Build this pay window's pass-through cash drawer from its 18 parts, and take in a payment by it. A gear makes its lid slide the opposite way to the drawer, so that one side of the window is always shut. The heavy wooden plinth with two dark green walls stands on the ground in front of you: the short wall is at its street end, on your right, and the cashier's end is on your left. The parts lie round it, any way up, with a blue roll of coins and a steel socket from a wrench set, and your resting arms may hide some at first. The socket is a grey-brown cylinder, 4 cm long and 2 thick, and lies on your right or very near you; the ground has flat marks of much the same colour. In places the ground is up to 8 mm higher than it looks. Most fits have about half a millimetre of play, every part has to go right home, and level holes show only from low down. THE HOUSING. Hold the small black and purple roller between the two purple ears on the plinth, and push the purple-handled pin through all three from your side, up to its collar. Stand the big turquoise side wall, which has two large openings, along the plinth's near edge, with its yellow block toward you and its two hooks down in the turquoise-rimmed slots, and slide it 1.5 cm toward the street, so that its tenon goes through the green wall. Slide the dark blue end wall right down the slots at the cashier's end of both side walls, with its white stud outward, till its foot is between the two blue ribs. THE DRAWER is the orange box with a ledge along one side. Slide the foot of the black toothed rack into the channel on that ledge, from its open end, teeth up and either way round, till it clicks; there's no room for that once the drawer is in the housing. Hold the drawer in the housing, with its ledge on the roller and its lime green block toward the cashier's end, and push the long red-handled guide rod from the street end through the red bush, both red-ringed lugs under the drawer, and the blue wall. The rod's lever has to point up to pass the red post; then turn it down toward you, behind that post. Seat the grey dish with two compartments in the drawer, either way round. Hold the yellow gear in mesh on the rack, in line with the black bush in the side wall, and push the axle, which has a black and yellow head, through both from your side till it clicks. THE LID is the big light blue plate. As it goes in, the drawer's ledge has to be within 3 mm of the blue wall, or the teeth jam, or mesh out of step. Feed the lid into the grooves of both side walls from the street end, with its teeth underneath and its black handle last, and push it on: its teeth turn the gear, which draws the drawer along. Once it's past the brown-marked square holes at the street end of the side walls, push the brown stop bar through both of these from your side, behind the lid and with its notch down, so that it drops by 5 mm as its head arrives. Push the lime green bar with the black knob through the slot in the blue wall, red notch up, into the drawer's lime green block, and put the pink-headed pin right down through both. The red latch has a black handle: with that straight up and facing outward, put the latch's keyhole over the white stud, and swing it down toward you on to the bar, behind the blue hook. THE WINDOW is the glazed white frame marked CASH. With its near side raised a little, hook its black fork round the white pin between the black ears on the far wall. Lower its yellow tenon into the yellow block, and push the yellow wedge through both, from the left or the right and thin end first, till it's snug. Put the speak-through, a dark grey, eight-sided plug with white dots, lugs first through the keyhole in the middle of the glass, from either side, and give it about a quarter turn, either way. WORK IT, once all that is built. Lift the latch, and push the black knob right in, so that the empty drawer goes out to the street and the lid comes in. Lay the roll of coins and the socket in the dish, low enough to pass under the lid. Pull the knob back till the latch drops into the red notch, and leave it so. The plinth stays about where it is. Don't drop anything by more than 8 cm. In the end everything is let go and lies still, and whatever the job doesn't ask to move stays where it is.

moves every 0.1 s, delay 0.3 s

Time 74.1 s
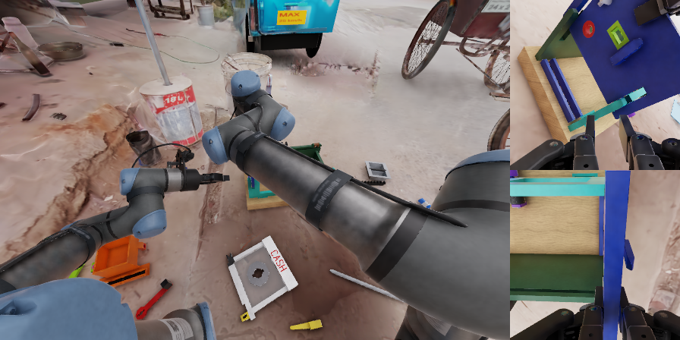C549 R490621386498596526401501487013 L468632360573552544567436463024

R501511500
R500511501
R501509500
R501505500
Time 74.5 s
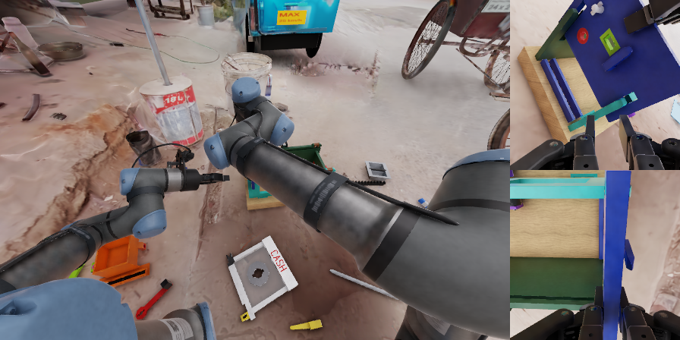C549 R490625386498596526401501487013 L468632360573552544567436463024

hold
hold
hold
hold
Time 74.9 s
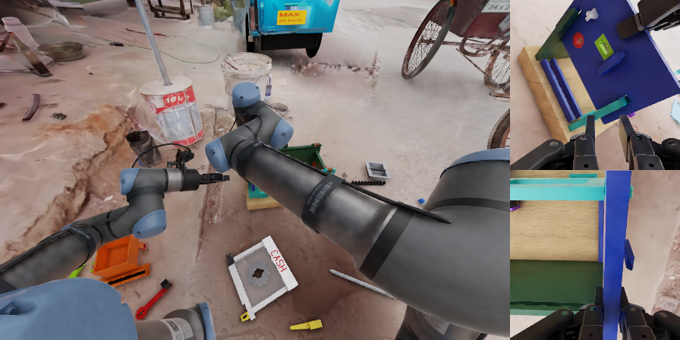C549 R490628386498596526401501487013 L468632360573552544567436463024

R501500501500500501490
hold
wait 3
R500501499
R500502499
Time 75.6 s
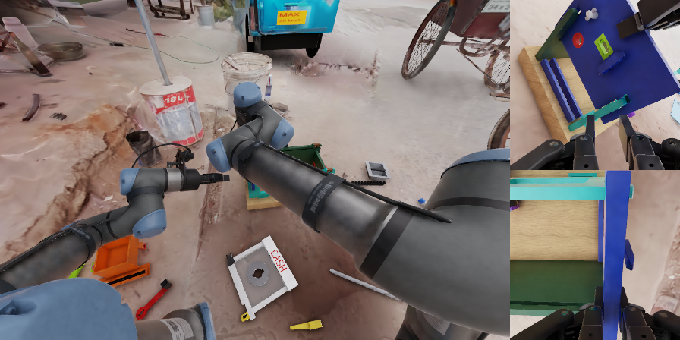C549 R490628386497596526401500487013 L468632360573552544567436463024

R500503500
R499503500
R499503500
R499504500
R499507501
R499510500
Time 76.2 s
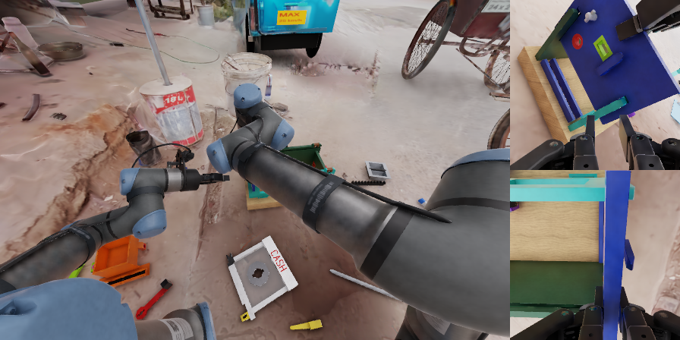C549 R490629386497596526401501487013 L468632360573552544567436463024

R499513500
R500513500
R500513500
R500512500
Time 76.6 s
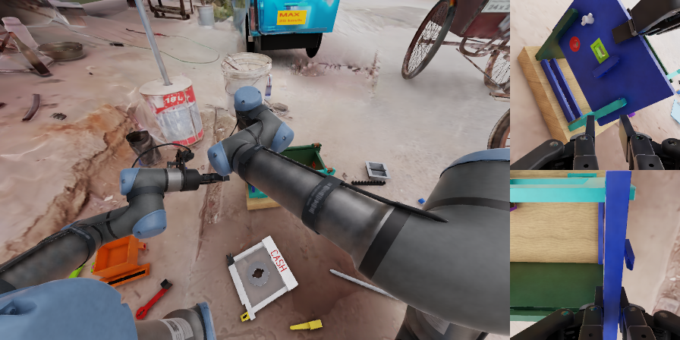C549 R490631386497596526401500487013 L468632360573552544567436463024

R500510500
R499510500
R499511500
R500513500
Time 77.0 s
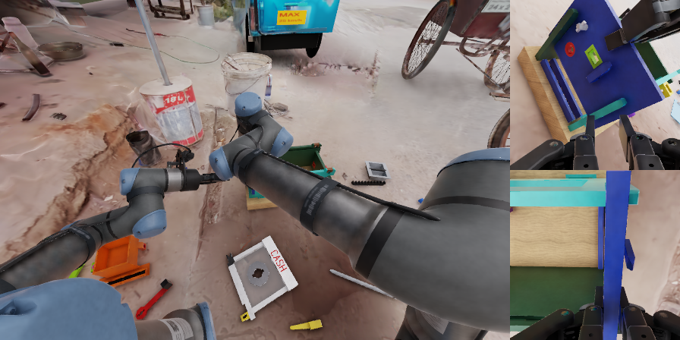C549 R490634386497596526401500487013 L468632360573552544567436463024

R500513500
R500513500
R500514500
R500511500
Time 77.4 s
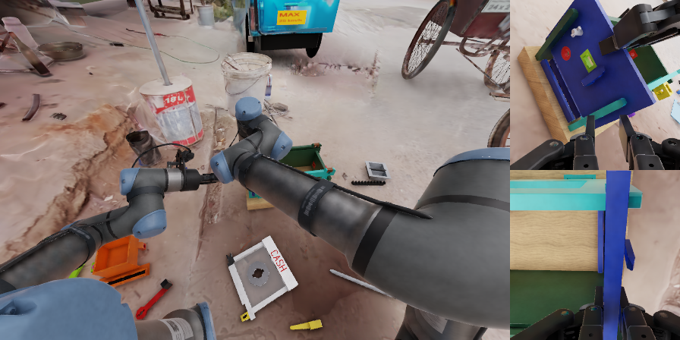C549 R490638386497596527401500487013 L468632360573552544567436463024

R500508500
R500506501
R500506501
R500506500
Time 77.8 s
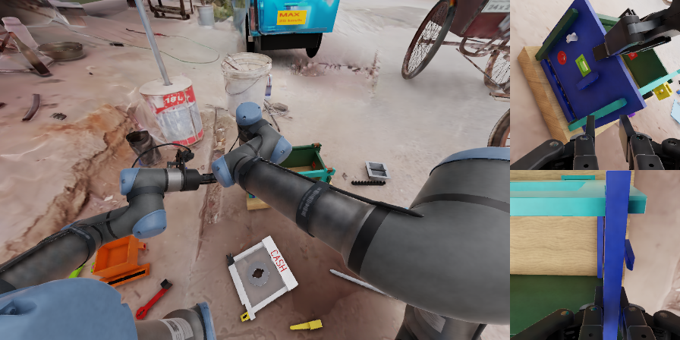C549 R490641386497596527401500487013 L468632360573552544567436463024

R500505500
R500506500
R500507500
R500508500
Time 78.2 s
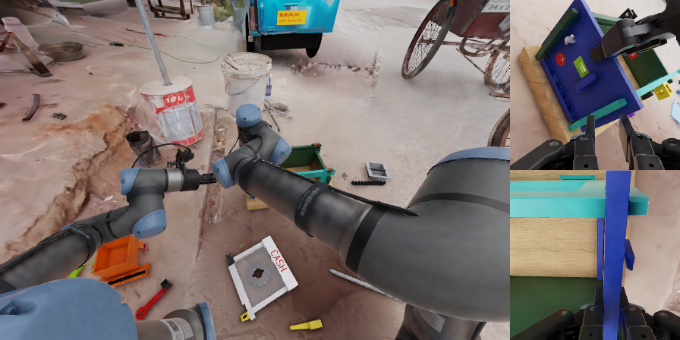C549 R490643386497596526401500487013 L468632360573552544567436463024

R500507500
R500507500
R500506500
R500505500
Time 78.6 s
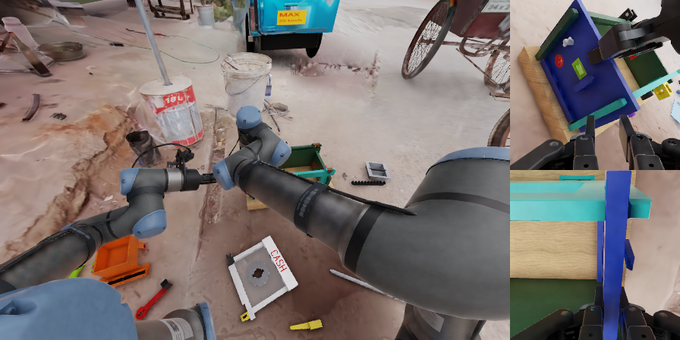C549 R490644386497596527401500487013 L468632360573552544567436463024

R500505500
R500505500
R500504500
R500504500
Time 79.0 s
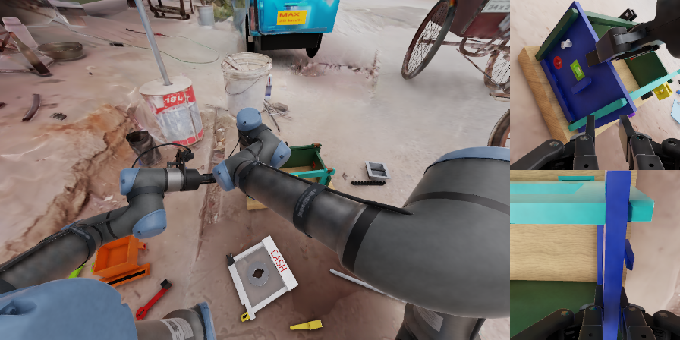C549 R490646386497596526401500487013 L468632360573552544567436463024

R500500500
hold
hold
hold
hold
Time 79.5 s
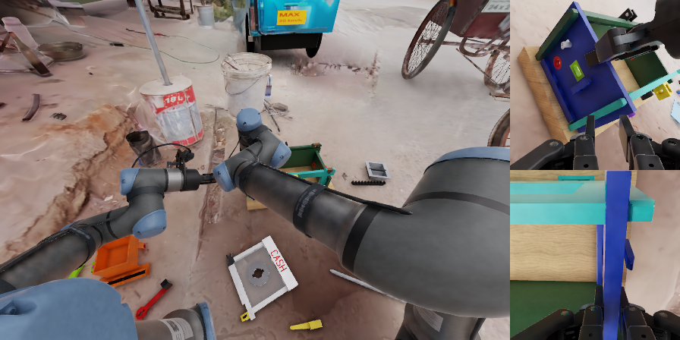C549 R490646386497596527401500487013 L468632360573552544567436463024

R500501500500500500514
R500500500500500500512
R500500500500500500512
R500500500500500500506
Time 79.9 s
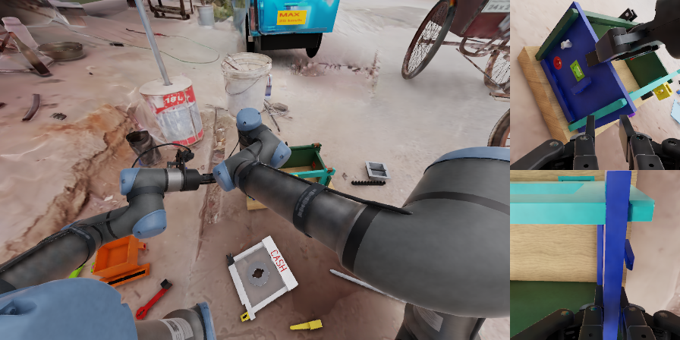C549 R490646386497596526401500487013 L468632360573552544567436463024

hold
hold
R500483495
R500465490
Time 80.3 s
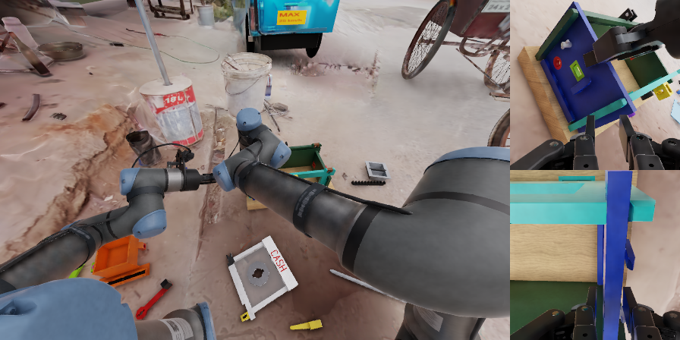C549 R490646386497596526401501487025 L468632360573552544567436463024

R519455484500506501506
R538460481499512501506
R560475477498519501506
R568487476498521501500
R573496473498524501500
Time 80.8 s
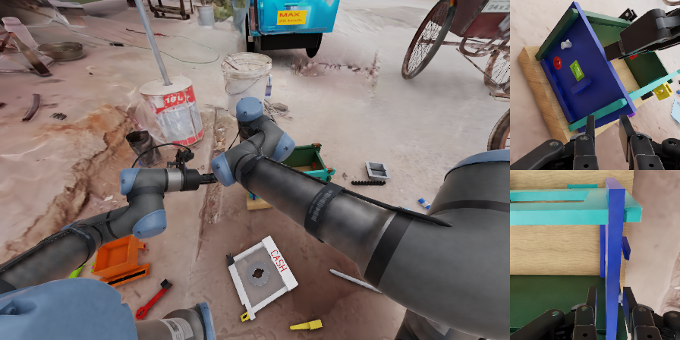C549 R493634382498596526400500491028 L468632360573552544567436463024

R572497472498524501500
R569499468498524501500
R569501466498523501500
R567503462499524501500
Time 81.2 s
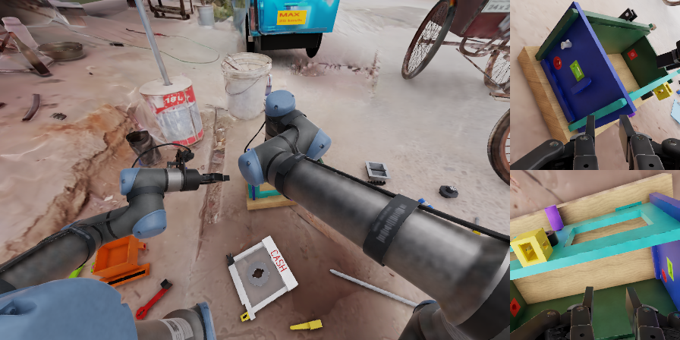C549 R518629373503597524402499519031 L468632360573552544567436463024

R566504461499524500500
R563506457499524500500
R562508456498524500500
R560511453499524501500
